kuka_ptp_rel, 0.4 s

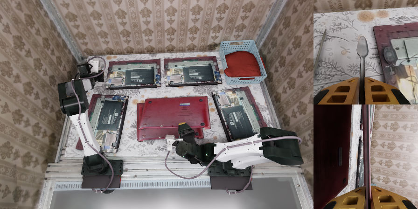R joints 84 67 16 15 63 -59, 175 -84 130, 92 26 -28, 25 12 96, 3. L joints 13 130 80 13 17 11, 574 399 42, 81 -9 -57, -10 -100 2, 5. Camera -181 -14 976, 49 5 -87, 1 -100 -5

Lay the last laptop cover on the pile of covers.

R: PTP_REL {A1 0.08, A2 0.69, A3 -0.56, A4 2.03, A5 -0.04, A6 -0.86}
R: GRIP(0.0)
L: PTP_REL {A1 0.16, A2 0.39, A3 0.14, A4 0.11, A5 0.28, A6 0.24}
L: GRIP(0.0)
